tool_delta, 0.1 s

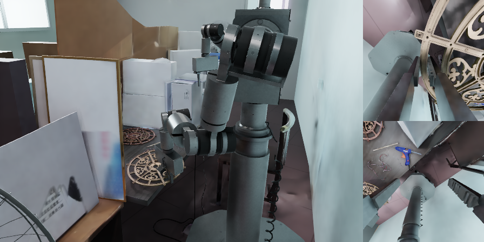R 137 340 1562, 3 100 0, 88 -2 48, 78. L -47 642 1026, 6 99 14, -58 -8 81, 11. Base. Camera 704, 0 34 94, 100 0 0

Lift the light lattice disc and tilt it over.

R500500500 L463526479484477491489 B500500500
